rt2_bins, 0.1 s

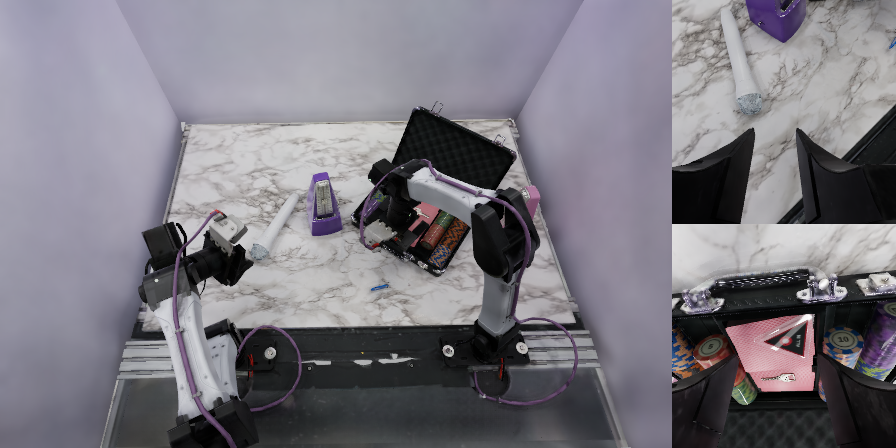R 317 -132 60, -5 0 -100, 70 72 -4, 77. L 184 261 180, 63 -58 -53, -68 -74 0, 39. Camera -171 60 941, 50 -1 -87, -2 -100 0

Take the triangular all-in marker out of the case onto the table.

0 128 128 126 128 128 128 19 128 128 128 128 128 128 134
